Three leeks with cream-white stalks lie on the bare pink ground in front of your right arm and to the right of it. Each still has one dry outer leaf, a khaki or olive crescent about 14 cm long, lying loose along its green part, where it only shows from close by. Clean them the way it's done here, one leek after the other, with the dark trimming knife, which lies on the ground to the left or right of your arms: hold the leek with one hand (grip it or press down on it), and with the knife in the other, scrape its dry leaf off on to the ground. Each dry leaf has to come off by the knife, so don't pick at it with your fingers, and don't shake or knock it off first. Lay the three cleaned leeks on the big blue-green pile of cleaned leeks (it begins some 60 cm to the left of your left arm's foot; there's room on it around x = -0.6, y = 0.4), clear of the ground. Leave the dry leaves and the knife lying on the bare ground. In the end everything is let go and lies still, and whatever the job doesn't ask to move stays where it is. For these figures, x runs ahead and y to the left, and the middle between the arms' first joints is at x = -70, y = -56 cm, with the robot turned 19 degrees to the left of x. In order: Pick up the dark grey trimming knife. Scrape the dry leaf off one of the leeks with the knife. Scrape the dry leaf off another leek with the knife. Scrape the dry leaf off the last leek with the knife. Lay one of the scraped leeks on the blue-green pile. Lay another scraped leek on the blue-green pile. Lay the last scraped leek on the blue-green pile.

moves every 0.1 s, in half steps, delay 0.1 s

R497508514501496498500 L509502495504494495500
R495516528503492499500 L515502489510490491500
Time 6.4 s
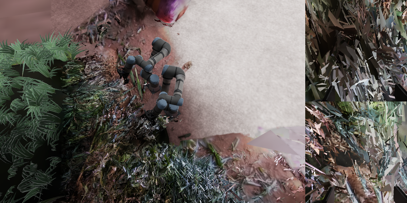C568 R413881460460587472446503584088 L483880350458587474448501585088

R491534557505482498500 L535506477521478480500
R486548580506474496500 L550510466529468471500
R481566609509466495500 L572516453540454458500
R477578630511460494500 L588520445550444449500
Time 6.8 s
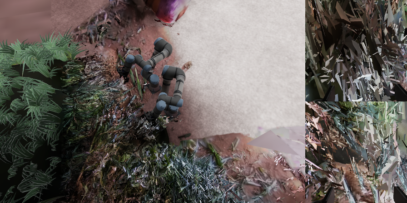C568 R412884465463588471441502581088 L487881348466591477441499581088

R475588645511454494500 L604524438554430446500
R473594655512452492500 L614528435555420448500
R472598659512450492464 L626540431543404463500
R471600661512450492464 L637550429530392478500
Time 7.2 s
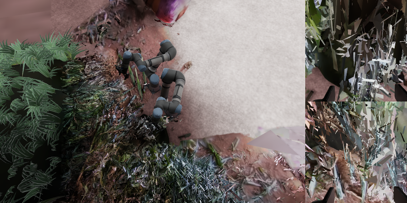C568 R409894482471591470427500569088 L498884341491599492421497561088

R469604660512448492464 L649568434518382488500
R469608660512448492490 L658582438509376495500
R468610657512448492476 L661600447503372497500
R468610657512448492490 L662610454501370498500
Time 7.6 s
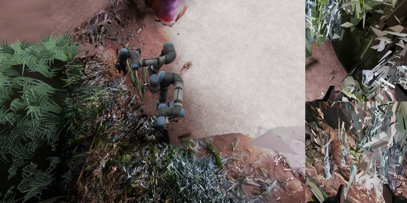C568 R405907501481593470414499551056 L515892333500600500402500518088

R468612653509448495500 L660622466500370500463
R467612650504448495500 L658630474500370500463
R466614646501448498500 L652638485500370500463
R465614643498448499500 L647642491500370500490
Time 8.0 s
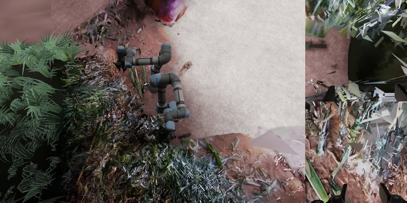C568 R401920519490595470405500532052 L535906328500600500406500465082

R464616641498448499500 L642650500500370500474
R462618640497448501500 L637656507500370500490
R461622637497448501500 L625652511500368500500
R460624635497448501500 L614648515500368500500
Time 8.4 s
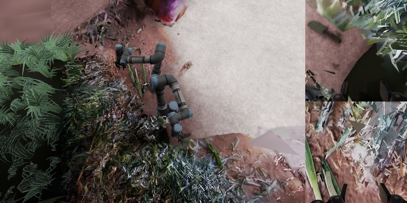C568 R396934536497595468401501510052 L552923327500600500438500421051

R461626633497448501500 L610654520500376500500
R459626630496448500500 L610664526500384500500
R463618621496452500500 L610674531500400500500
R464610613498454499500 L611682535500412500500
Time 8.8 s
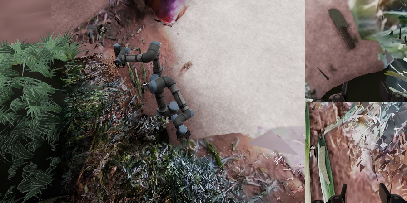C568 R391949552504594467401500489052 L566942329500600500486500401051

R470592592498464499500 L600670535500428500500
R477574575498470499500 L590656533500440500500
R485550550500480500500 L571626528500454500500
R490532531500488500500 L556600522500464500500
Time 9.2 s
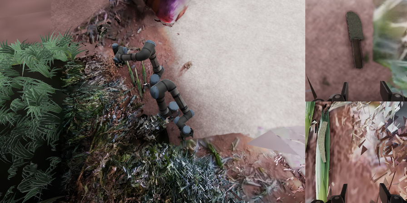C568 R388960563510594467404500472052 L578962333500600500518500402051

R495518517500494500500 L536566517500476500500
R496508509 L522540511500486500500
R498504506 L512522507500492500500
R499502504 L506510502
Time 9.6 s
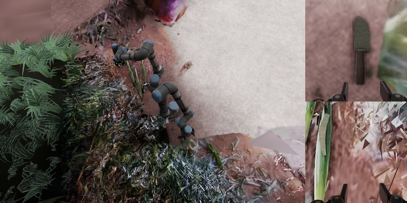C568 R387963566511594468405500469052 L583972335500600500530500405051

L504506501
hold
hold
hold
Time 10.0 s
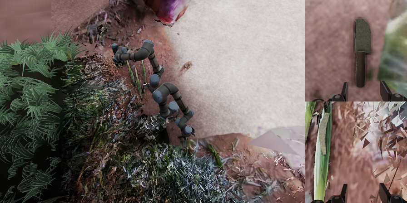C568 R387963566511594468405500469052 L584973335500600500531500405051

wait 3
R510504513 L498514499
R518510526 L497528501
R534518550 L499556502500502500500
R546526568 L499578504
R556532582 L499586504500504500500
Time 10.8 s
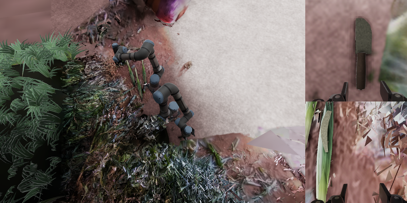C568 R389964569511594468405500469052 L584976335500600500531500405051

R563536591500502500500 L499586504
R566540595 L499574502
R567540597 L499562502
R567540597 L499554502
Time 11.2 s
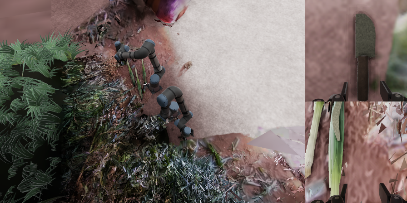C568 R395968580510594468405500469052 L584986335500600500530500405051

R567538597 L499548502
R558532587 L500542500
R551528574500502500500 L500536500
R535520553 L500526500
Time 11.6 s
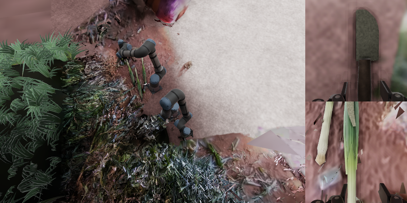C568 R403972591510594468405500470052 L584992336500600500530500404051

R522514532 L500516500
R512508518 L500510500
R505504509 L500504500
R503502503 L500502500500500500460
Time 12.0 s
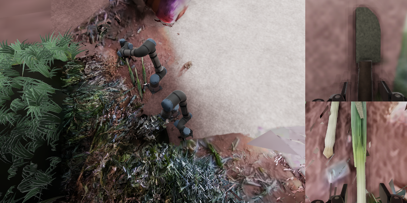C568 R407974596510594468404500471052 L584994336500600500530500404051

L500502500500500500460
L500500500500500500460
hold
L500500500500500500460
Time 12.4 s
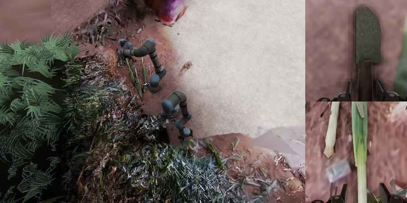C568 R407974596510594468404500471052 L584995336500600500530500404032

L500500500500500500476
L500500500500500500478
L500500500500500500478
L500500500500500500478
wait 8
R502516494 L500476500
R503534488 L500452500
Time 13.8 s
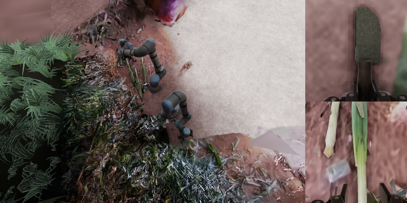C568 R407974596510594468404500471052 L584995336500600500530500404022

R506562479500498500500 L494408498
R507588471498496499500 L489370496
R508592469 L464340494
R508588469 L441320492
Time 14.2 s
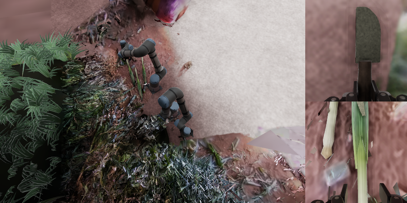C568 R407981594510594468405500470052 L583986335500600500530500404022

R507578472 L406312489498502499490
R507568477 L378312487
R506558479 L355314486498504499490
R505550483 L340318486
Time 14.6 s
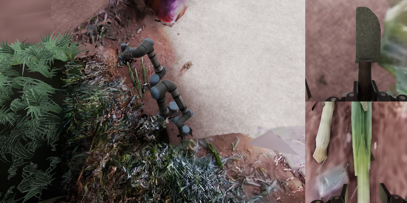C568 R408990591511594467405500469052 L574964334500600500529500404022

R503536486 L327324496
R503524493 L320330509500504500490
R502514494 L316338526
R501508498 L312344542
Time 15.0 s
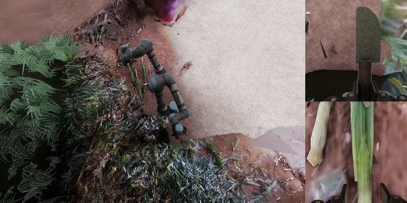C568 R409995589511594467405500469052 L554943333500600500528500404022

R501504498500500500460 L311352561500504500490
R500502500500500500460 L309360575
R500502500500500500460 L310372595500504500490
L313380609
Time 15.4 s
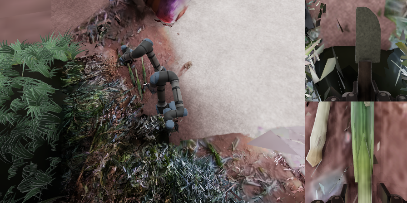C568 R409996589511594467405500469046 L531925339500600500527500404022

R500500500500500500461 L320396629500504500490
R500500500500500500475 L324408646
R500500500500498500478 L336428665501504503490
R500500500500498500478 L345442682503504503490
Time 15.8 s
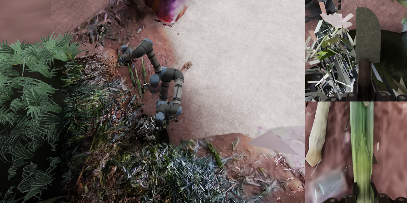C568 R409996589511594467405500469023 L509913353500600500525500403022

R500496500500500500478 L360464696504504506490
R500492500 L375480709506504507490
R498490499500504500490 L384500717506504507490
R498488499500506500490 L391514722508502507490
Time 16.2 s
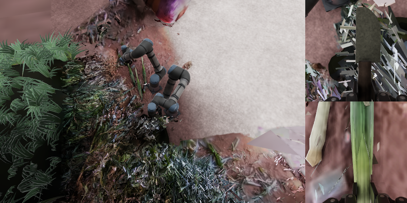C568 R409996589511594467405500468023 L491908375498600502524502403022

R496488500500510500490 L394530720510502506490
R494490500500512500490 L392542720512502507490
R492492499499512502490 L390554714514502508490
R492494499499514502490 L386562713517504507490
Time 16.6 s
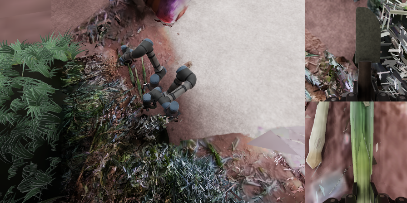C568 R409995588511594467404501471023 L478910401495600506523507403022

R492496499499512502490 L383570710519504507490
R492500499500512500490 L380578706519504507490
R494504500500510500490 L380584702520502508490
R496506500500508500490 L377588699520502508490
